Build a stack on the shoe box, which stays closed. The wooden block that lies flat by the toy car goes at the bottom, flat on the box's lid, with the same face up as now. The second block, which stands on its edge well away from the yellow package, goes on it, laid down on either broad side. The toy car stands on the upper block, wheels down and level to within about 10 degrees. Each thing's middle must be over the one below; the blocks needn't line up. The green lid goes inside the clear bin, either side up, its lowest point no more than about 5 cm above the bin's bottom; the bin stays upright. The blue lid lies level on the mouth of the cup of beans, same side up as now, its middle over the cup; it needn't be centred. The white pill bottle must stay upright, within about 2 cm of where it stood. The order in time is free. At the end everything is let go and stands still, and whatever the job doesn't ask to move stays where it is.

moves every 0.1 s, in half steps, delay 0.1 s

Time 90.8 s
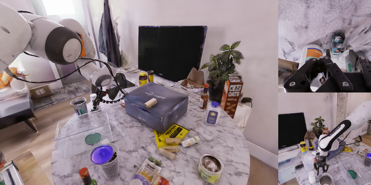C528 R411635455451587507485499401043e430508355

R500526500
R500530500
R501534503
R502532505
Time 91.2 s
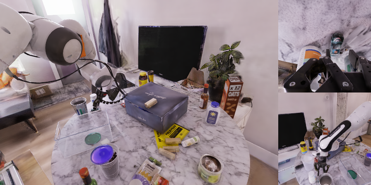C528 R411637454450587506485499401043e430509355

R503532508
R504532511
R503530513
R503530515
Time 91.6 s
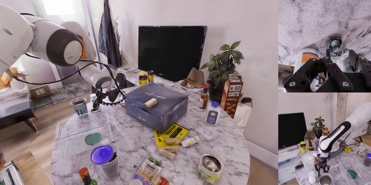C528 R410638452450586505485497401043e430510355

R504526518505498498500
R506524519505498498500
R505522521507500499500
R505520521507500499500
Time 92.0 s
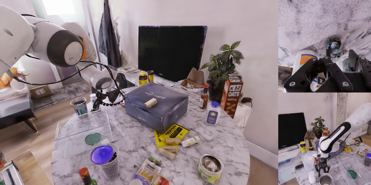C528 R410639452450586505485497401043e430510355

R503520520507500499500
R503520520507500499500
R503518517
R500514513
R497508510
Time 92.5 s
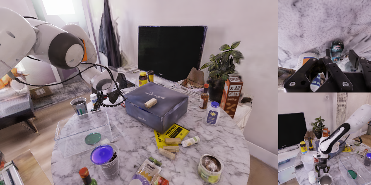C528 R411641453451587507484499401043e431512356

R496500507
R496496503
R497494501
R499496497
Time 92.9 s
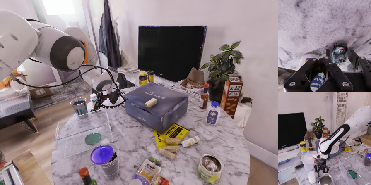C528 R411642455450586508485501401043e431513356

R500498496
R500498496
R500498496
R500498496
R500498496
R500498496
R500498496
R500498496
R500498496
R500498496
R500498496
R500498496
R500498496498500499465
R500498496498500499465
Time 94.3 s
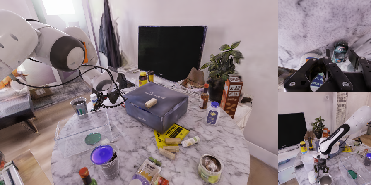C528 R411642455450586508485501401041e431513356

R502498496498500499468
R502498496498500499478
R502498496498500499483
R501498498498500499484
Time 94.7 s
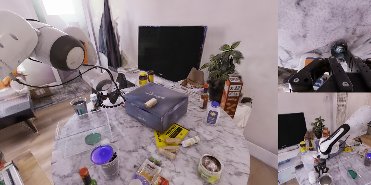C528 R411642455450587508485501401025e431513356

R501498498498500499484
hold
hold
hold
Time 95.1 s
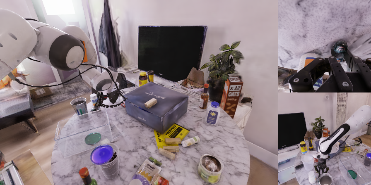C528 R411642455451587508485501401025e430513356

hold
R505484496
R508466493
R514448489500504500490
R518432487500508500490
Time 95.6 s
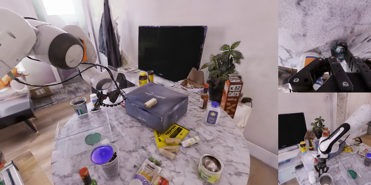C528 R411640454451587507485500401025e430511356

R528424480501522503490
R534422477501536503490
R540420475503548504490
R542422474504554505490
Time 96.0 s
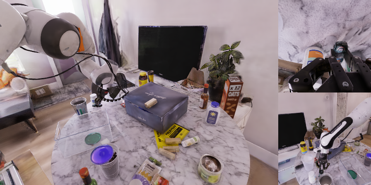C528 R417630453453588511475499403025e431502352

R546422472505558503490
R547424470505558503490
R551426470504558502490
R554428469504558502490
